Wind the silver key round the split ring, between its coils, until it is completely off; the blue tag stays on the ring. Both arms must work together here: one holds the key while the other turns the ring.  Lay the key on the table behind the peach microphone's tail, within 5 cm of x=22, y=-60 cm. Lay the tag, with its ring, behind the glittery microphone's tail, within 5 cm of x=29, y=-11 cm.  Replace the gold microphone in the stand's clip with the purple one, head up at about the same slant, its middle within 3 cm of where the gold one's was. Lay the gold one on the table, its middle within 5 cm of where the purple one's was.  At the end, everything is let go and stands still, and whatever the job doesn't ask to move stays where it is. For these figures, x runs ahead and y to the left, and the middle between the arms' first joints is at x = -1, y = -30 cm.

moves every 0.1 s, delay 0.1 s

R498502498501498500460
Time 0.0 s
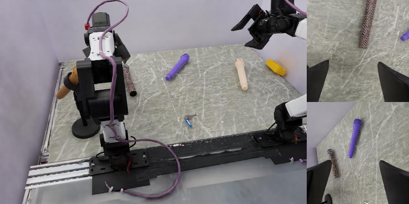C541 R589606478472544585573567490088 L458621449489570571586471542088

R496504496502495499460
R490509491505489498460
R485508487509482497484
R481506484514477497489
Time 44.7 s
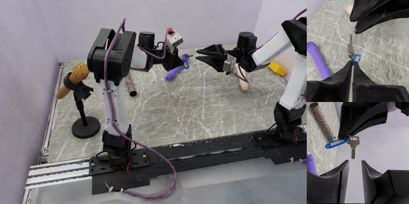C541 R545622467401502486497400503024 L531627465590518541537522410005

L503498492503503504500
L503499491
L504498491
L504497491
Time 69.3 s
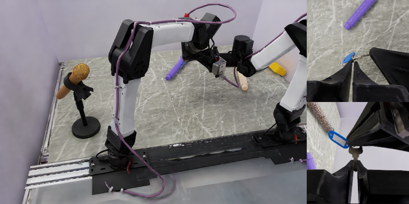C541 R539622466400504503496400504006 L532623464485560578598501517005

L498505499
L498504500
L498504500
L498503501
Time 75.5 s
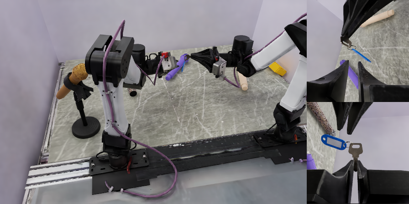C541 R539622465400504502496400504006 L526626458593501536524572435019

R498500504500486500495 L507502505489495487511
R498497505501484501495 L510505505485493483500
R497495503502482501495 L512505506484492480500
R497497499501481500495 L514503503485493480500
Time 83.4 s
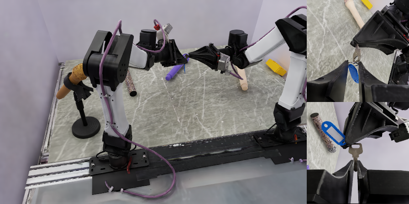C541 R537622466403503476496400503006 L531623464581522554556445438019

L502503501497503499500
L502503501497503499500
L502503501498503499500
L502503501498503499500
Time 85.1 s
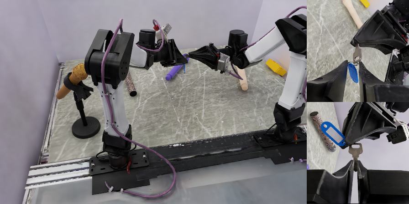C541 R537621467403503477496400502007 L532625464583523551553441440027

R500502499 L499496501
R500503498 L499493502504499500500
R500503498 L499492502504499500500
R500503498 L499493502497503501500
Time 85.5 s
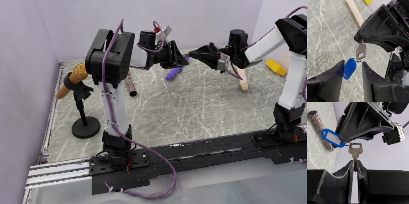C541 R537621467403503477497400501007 L532626464583524550553440441033

R500503498 L499493502490506501500
R500503499 L500493501491510509500
R500503499 L499497501493512516500
R500503499 L498507497495512522500
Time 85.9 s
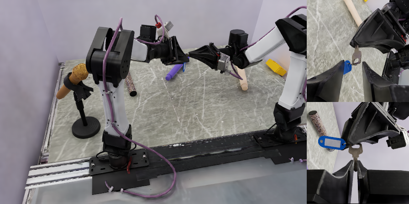C541 R537621467403503477497400501007 L532622465585529545552440440033

R500503499 L497513493496511526500
L497517490499509528500
L497518490501507529500
L496516491505505529500
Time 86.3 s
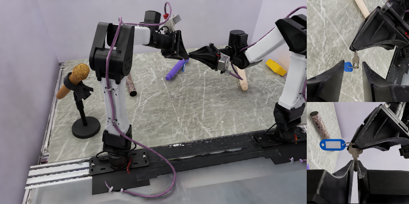C541 R537622467403503477496400502007 L533621466581545537557452433033

L494514495509502529500
L492512498512499528500
L492509500515498527500
L492503502512498519500
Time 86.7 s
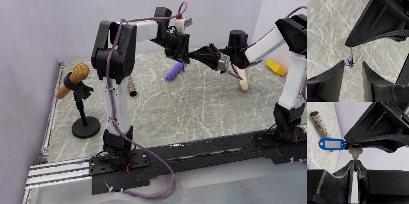C541 R537622467403503477496400503006 L534625463569561538563474427033

L491496504510497512500
L491491505507497506500
L494489504505497503500
L496489502504498502500
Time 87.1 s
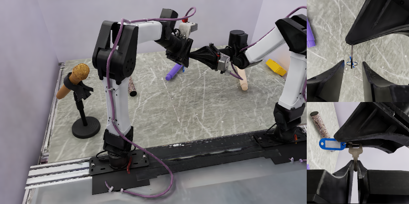C541 R537622467403503477496400502006 L533628463561567542566487426033

L497489501503498501500
L498489501503499500500
L500490501
L501494501
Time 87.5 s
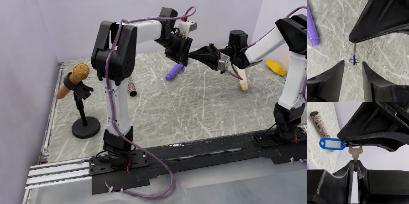C541 R537622467403503477496400502006 L532626464559567545567489427033

L501498501
L501501500
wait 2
L501501500504501500500
L502501500509501501500
L502501500513502501500
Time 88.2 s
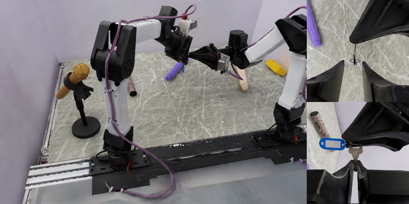C541 R537622467403503477496400502006 L532624464560566546567491426033

L501502500516502501500
L500502503517501501500
L500503505518499500500
L501502506518499500500
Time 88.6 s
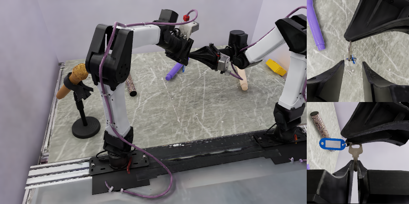C541 R537622467403503477496400503006 L532624462560560553565501424033

L501501506518498500500
L501499508518498500500
L501499507518498500500
L501499507518498500500
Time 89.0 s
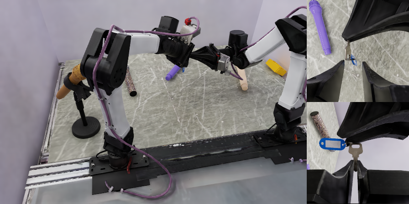C541 R537622467403503477496400503006 L533625462559552561565513425033

L500500506518498500500
L500499506518498500500
L500498506518498500500
L500497506518499500500
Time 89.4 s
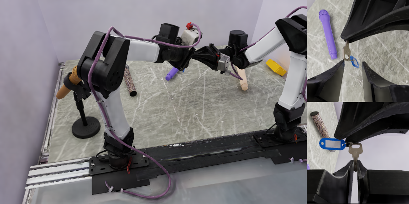C541 R537622467403503477496400503006 L533625462559544568565525428033

L500497505519499500500
L499497504519499500500
L499497504519500500500
L499495504519500499500
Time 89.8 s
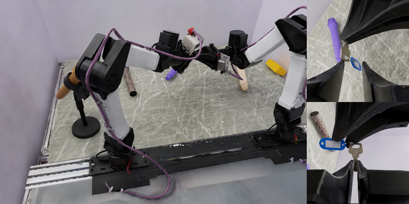C541 R537622467403503477496400503006 L533626462558534574564536432033

L499495504519500499500
L500495503518501500500
L500496502518501500500
L499498502518501501500
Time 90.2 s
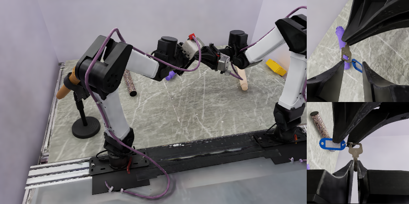C541 R537622467403503477496400503006 L534625462559523577563547438033

L499502501517501501500
L499504501516502502500
L499506501516502502500
L499506501516502502500
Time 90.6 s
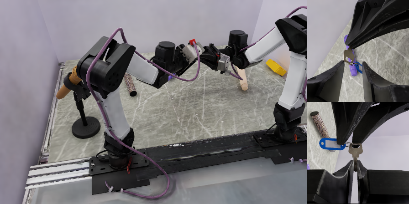C541 R537622467403503477496400503006 L534623462561511578561557445033

L499505500516503502500
L500504499511503502500
L500503498508502501500
L500504498504502500500
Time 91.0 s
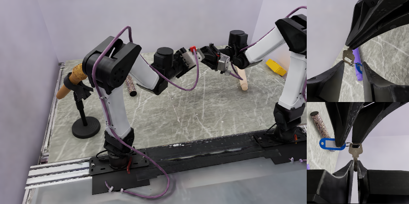C541 R537622467403503477496400503006 L534623462562503578558565452033

L499508498
L498513498
L498514498
L499514498
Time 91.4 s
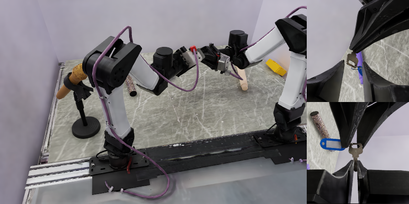C541 R537622467403503477496400502006 L534622462563499578558567453033

L500509498
L499502500
hold
hold
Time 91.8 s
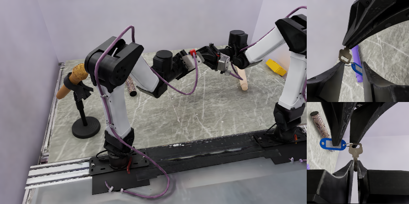C541 R537622467403503477496400502006 L534625461564501577557567452033

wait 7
L497499502500499498500
L495499503500498497500
L495498503500498496500
L498499502499499497500
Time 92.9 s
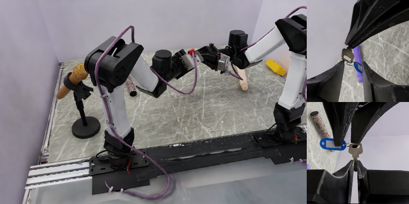C541 R537622467403503477496400502006 L533624462563500578558567453033

hold
hold
hold
L500501500499500498495
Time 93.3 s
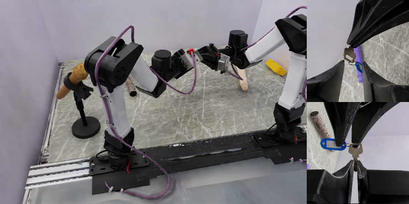C541 R537622467403503477496400502006 L533624462563499578559566453033

L500501500499500498495
L500501501500500499490
L500501500500500500490
L500501500500500500490
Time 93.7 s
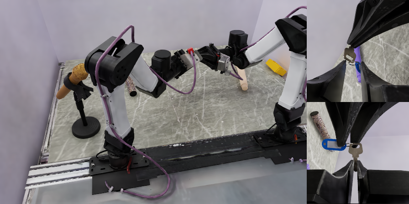C541 R537622467403503477496400502006 L533624462563499578560565453024

L500499500500500500490
L500499500500500500490
L500499500500500500495
L500499500500500500495
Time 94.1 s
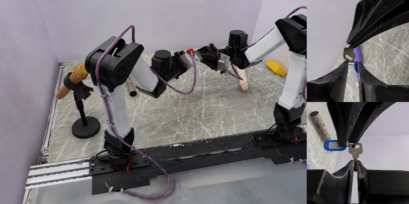C541 R537622467403503477496400502006 L533624462563499578560565453019

L500499500500500500495
L500499500500500500505
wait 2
L500500499499505499500
L500500499498510498500
L501500498496515497500
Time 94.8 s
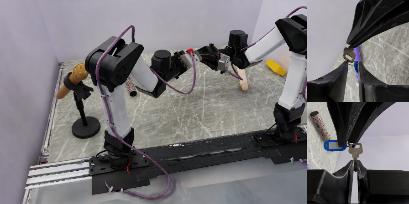C541 R537622467403503477496400502006 L533624462564499577559564451019

L501500497495517496500
L502500497479514481500
L503500498462509466500
R501499501 L503501499447506455500
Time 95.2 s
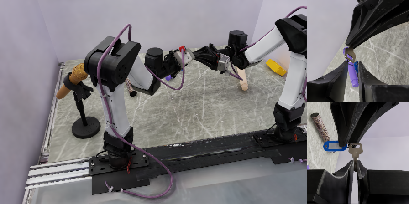C541 R537622466403503476496400503006 L532624462574498567557554438019

R501499502 L503501499439504449500
R501499502 L504502499435504446500
R501499503 L505504499433504445500
R501499503 L505504499432504444500
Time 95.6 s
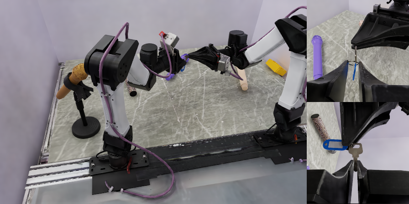C541 R537622466403503476496400503006 L531623463575499566565486425019

R501499502 L504502499432504443500
R501499502 L504501499450503458500
R501498501 L503500499468502474500
R501498501 L503499499484502487500
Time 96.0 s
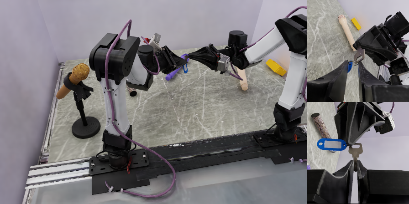C541 R537622466403503476496400503006 L530624464576499566541423452019

R501498501 L503499499492502494500
R501498501 L502500500496502498500
R500498501 L502500500
hold
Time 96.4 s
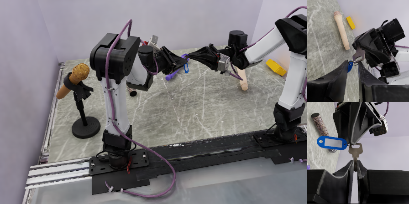C541 R537622466403503476496400503006 L530624464576499565534415460019

hold
hold
hold
hold
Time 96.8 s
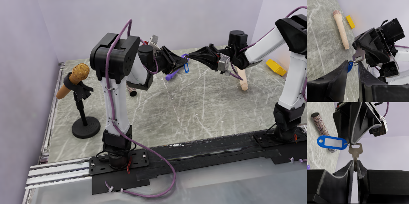C541 R537622466403503477496400503006 L530624464576500565534415460019

hold
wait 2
L500501500495500495500
L500501500489500490500
L500501500483500485500
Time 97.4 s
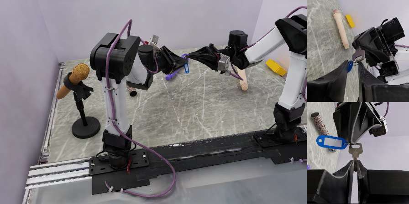C541 R537622466403503477496400503006 L531624464577500564532414461019

L500501500480500482500
L500500500484500486500
L500500499489500490500
R500498499 L500500499494500494500
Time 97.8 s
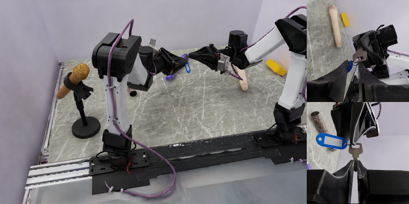C541 R537622467403504478496400503006 L531625464577500564521406475019

R500498499 L499500499496500496500
R500498499 L499500499498500497500
R500498499
R500498498
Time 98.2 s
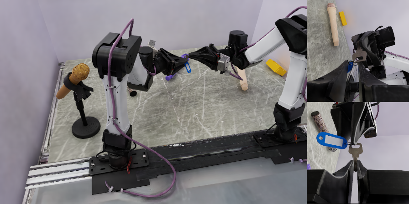C541 R537622467403504478496400503006 L531625464577500564518404478019

R500498499
R500499499
R500499499
hold
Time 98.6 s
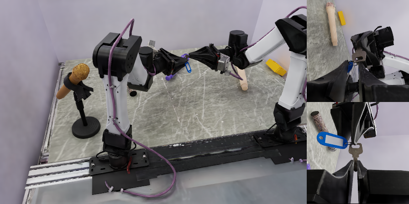C541 R537622467403503478496400503006 L531625464577499564516404479019

L499502499
L499502500
L499502500
hold
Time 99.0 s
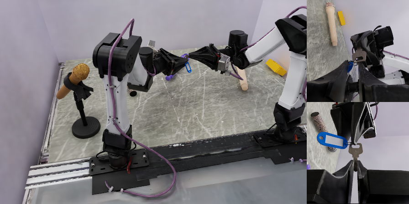C541 R537622467403503477496400503006 L531625464577499564516404478019

L499502501
L499502501499499501514
L500502501499499501514
L499502501499499501512
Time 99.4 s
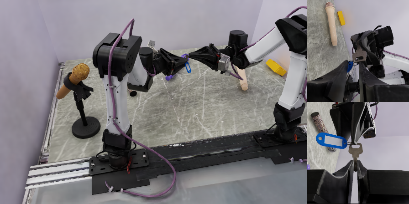C541 R537622467403503477496400503006 L531625464577499564516404478026

hold
hold
hold
hold
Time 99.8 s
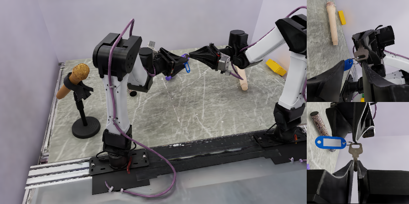C541 R537622467403503477496400503006 L531626464577500564517404479032

L500498500519499516500
L500496500537498531500
L500494499553498544500
L501492499562499551500
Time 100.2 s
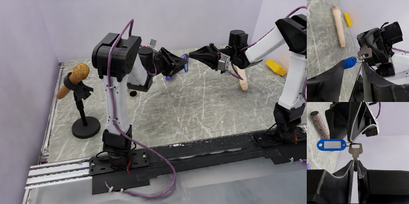C541 R537622467403503477496400503006 L530626464576501565531412465033

L502495498565499555500
L502498498566499557500
L501501499566498558500
L499500500567498558500
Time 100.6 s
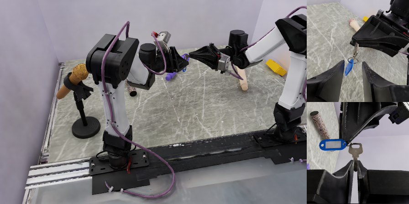C541 R537622467403503477496400503006 L531624463576500565562470428033

L499498501568497558500
L498496501568497557500
L499492501551494542500
L499487502534490526500
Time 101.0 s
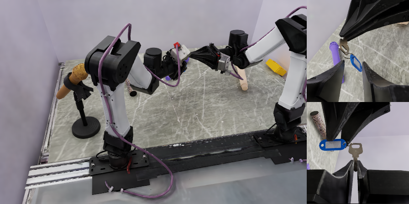C541 R537622467403503477496400503006 L532628461575503566556548433033

L499484502520486513500
L498485502513484505500
L497486501509487501500
L496486501506491499500
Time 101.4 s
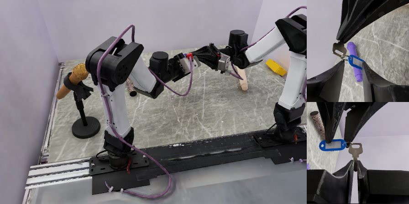C541 R537622467403503477496400503006 L533628461568504573551570450033

L497486501505495498500
L500487500504498497500
L503487498504500497500
L504487497504501496500
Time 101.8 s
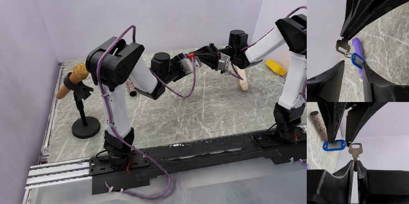C541 R537622467403503477496400502006 L531628462563503578552572454033

L504488497503501496500
L503490498503501497500
L501494498
L501498499
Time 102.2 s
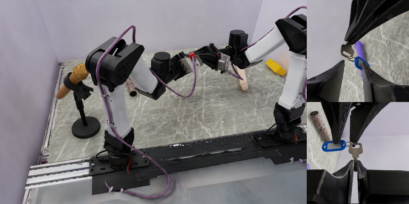C541 R537622467403503477496400502006 L532625462563499577554572457033

hold
L500502500
L500502500
L500502500
L500502500
L500502500
L500502500
L500502500
L500502500
L502502501498507502500
L505503502496514504500
